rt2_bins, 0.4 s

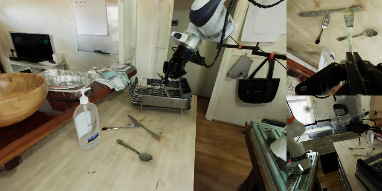R 541 26 267, 34 39 -86, -82 56 -7, 4. Camera 400 606 484, 35 -82 -44, -91 -41 4

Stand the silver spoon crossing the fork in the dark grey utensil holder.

0 118 92 135 148 119 121 254
